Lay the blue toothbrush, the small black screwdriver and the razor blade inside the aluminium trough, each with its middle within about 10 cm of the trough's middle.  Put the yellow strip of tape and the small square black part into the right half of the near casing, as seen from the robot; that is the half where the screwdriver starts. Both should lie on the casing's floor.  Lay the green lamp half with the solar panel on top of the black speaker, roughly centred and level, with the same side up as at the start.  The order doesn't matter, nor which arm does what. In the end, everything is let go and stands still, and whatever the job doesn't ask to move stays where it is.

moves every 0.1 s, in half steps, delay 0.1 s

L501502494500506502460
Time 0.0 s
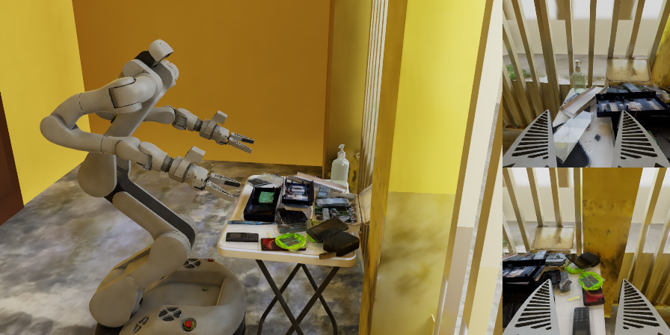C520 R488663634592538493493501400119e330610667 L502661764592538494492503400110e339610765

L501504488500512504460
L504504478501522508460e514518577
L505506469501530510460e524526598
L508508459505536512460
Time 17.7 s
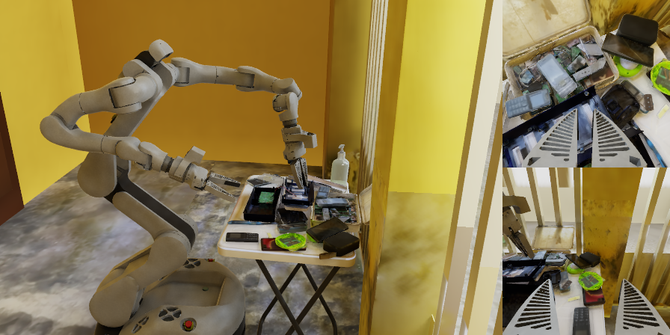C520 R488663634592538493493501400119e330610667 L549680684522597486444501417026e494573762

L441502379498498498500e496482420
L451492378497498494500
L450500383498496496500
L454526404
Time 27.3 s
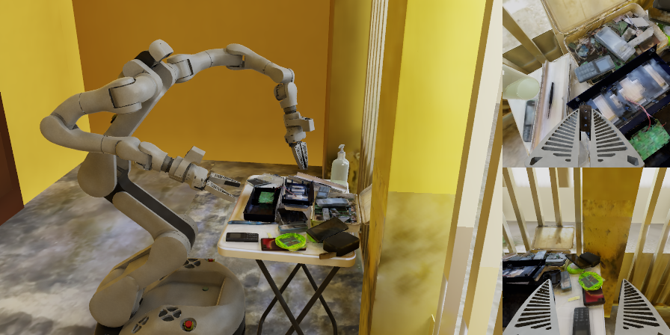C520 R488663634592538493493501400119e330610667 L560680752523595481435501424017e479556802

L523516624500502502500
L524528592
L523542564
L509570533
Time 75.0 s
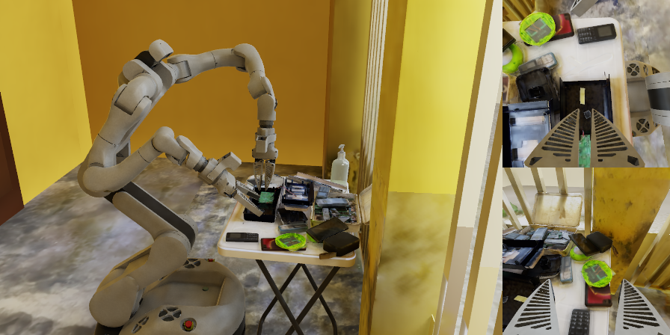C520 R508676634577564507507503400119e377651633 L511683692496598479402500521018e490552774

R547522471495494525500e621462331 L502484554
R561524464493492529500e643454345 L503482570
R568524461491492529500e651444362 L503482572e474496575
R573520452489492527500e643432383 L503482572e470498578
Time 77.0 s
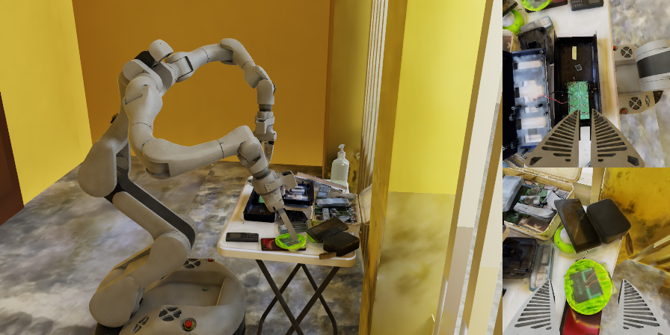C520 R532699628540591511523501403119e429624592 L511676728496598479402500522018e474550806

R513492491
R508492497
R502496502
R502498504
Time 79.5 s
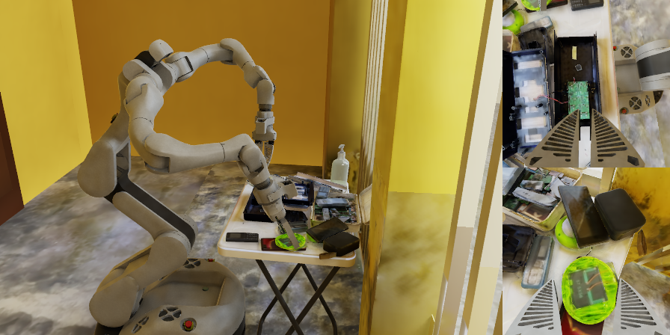C520 R534706627540591514531501405105e429620589 L511676728496598479402500522018e474550806

R499502494498500500493
R500502496500500500493
R500500496500500500493
R500500498500500500493
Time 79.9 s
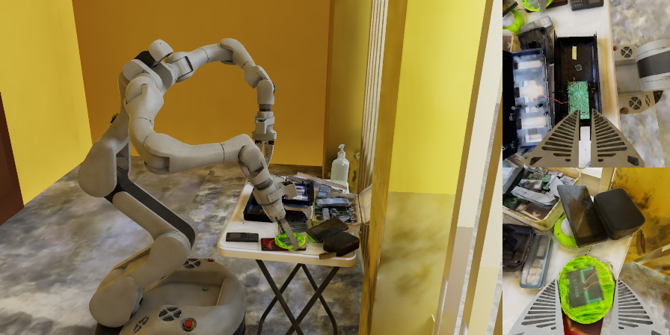C520 R534706627540591513531500405097e429620589 L511676728496598479402500522018e474550806

R500500498500500500493
R500500498500500500495
R500500498500500500495
R500490500500500500507
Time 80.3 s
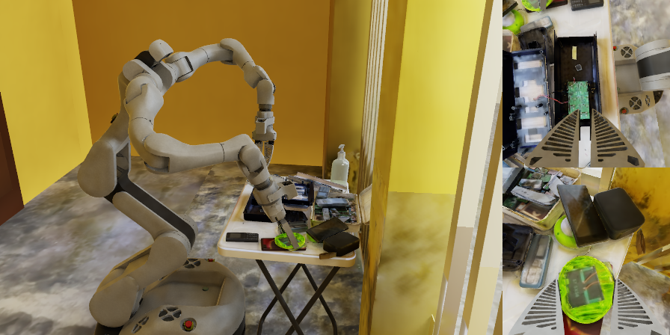C520 R534706627540591513531501405096e429620589 L511676728496598479402500522018e474550806

R500480500
R498458502
R500442504
R500460502e507474487
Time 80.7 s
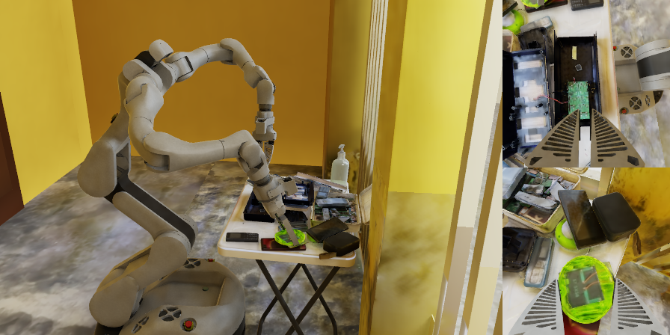C520 R533699627540591513530501405096e429618588 L511676728496598479402500522018e474550806

R500484502e501482492
R506488501
R505492506
R503494506
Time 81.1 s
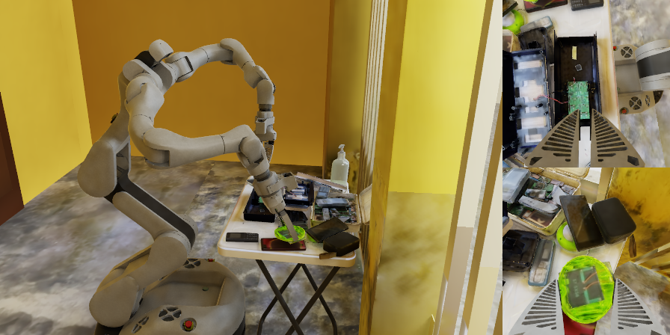C520 R533698626540591513531500405096e430616587 L511676728496598479402500522018e474550806

R503494506
R502496504
hold
hold
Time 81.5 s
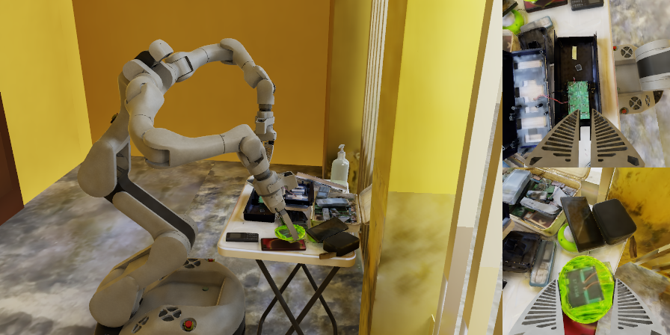C520 R534697627540591513531500405096e431616587 L511676728496598479402500522018e474550806

hold
R504484500
R508468499500502500500
R525470493498510500500
R545480489498516500500
R573492488500522500500e564502532
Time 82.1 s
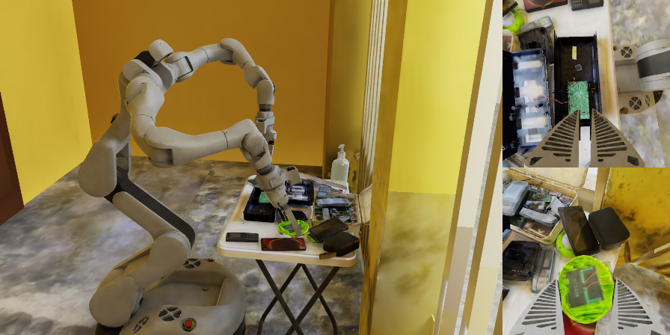C520 R540692625541591509522500403097e438615591 L511676728496598479402501522018e474550806

R593498486500528502500e579500544
R625486481502536498500
R635488484502538498500
R620496492502534498500
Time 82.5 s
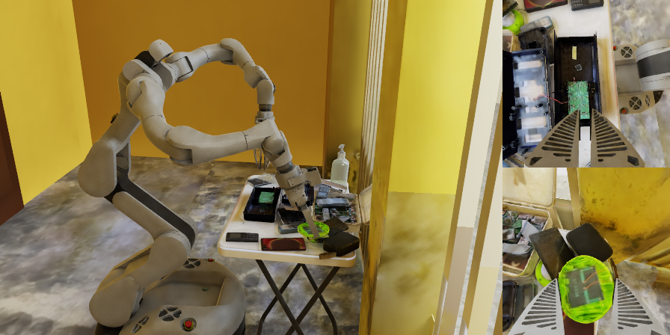C520 R563692621542591499498500400097e453615602 L511676728496598479402501522018e474550806

R606494495500530498500
R576506494500522500500
R554514498500514500500
R526526501500508500500
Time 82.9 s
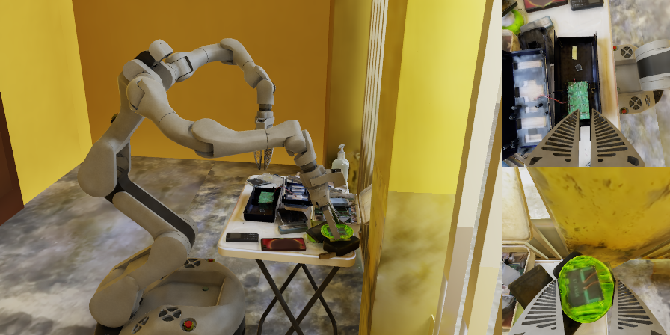C520 R577694619541591494483501401096e464614614 L511676728496598479402501522018e474550806

R510534503
R500532500e496504498
R496526498e495502494
R502506496500500498523
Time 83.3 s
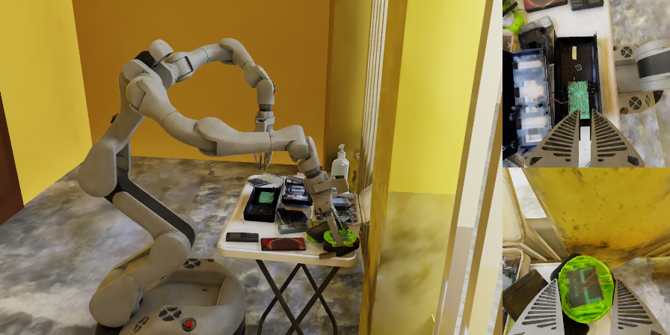C520 R578699620542591493483500402101e466614616 L511676728496598479402501522018e474550806

R500502496500500500523
R498504498500500500514
R498506500
R496506500
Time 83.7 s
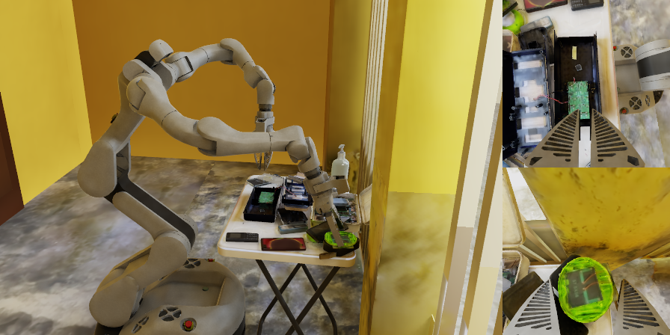C520 R578698620542590493482501402118e465614615 L511676728496598479402501522018e474550806

R496506500
hold
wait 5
R500484500
R500470500
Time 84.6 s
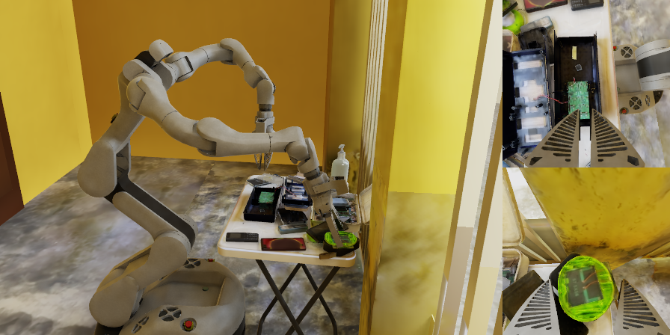C520 R578698620542590493482500402118e465613615 L511676728496598479402501522018e474550806

R496446496
R489430491
R473422477
R460424466
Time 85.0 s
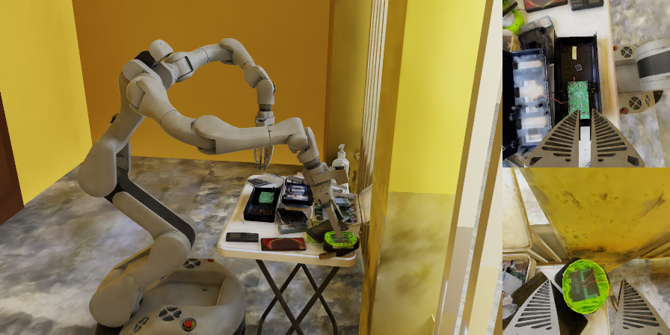C520 R575686619542590494482501402118e464611610 L511676728496598479402501522018e474550806

R451446457
R449464455e459474436
R456480464e464472445
R480472466
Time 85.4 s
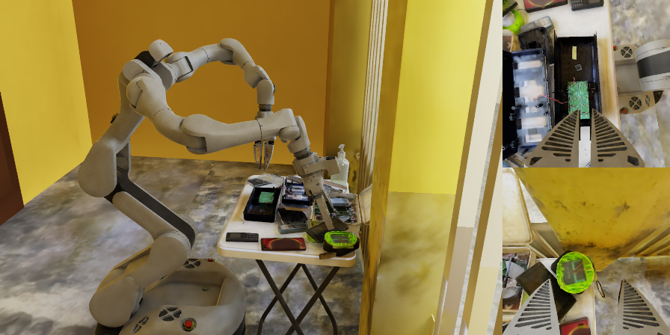C520 R566677611542591493483501401118e458608601 L511676728496598479402501522018e474550806

R492484485
R495494494
hold
hold
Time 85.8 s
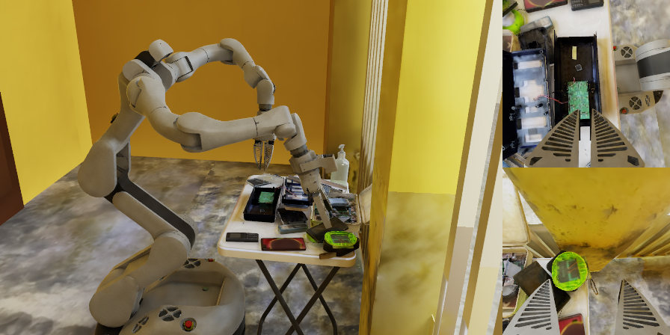C520 R565676610542591493483500402118e456606598 L511676728496598479402501522018e474550806

hold
hold
hold
hold
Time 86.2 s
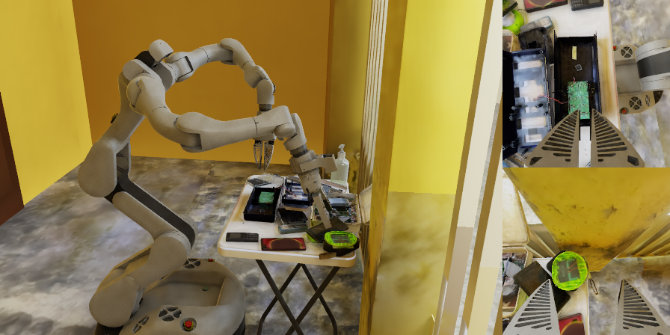C520 R565676610542591493483500402118e456606598 L511676728496598479402501522018e474550806

hold
hold
hold
hold
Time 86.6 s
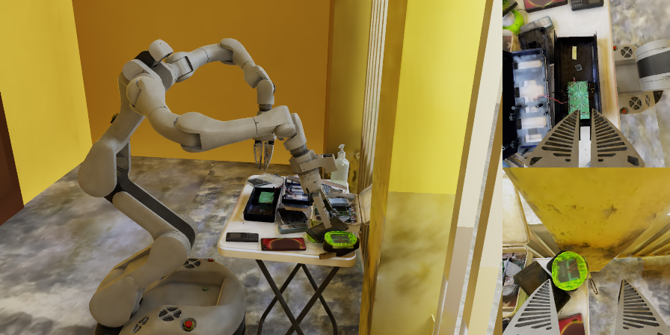C520 R565676610542591493483500402118e456606598 L511676728496598479402501522018e474550806

hold
hold
hold
hold
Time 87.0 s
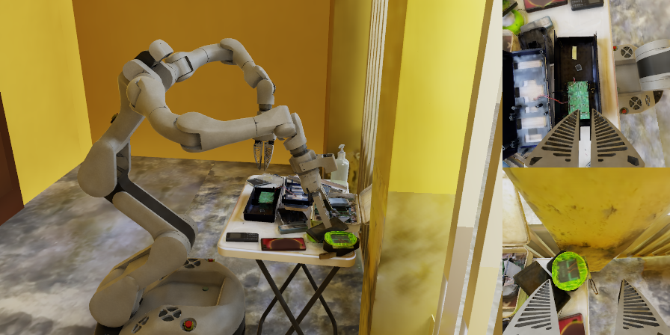C520 R565676610542591493483500402118e456606598 L511676728496598479402501522018e474550806

done
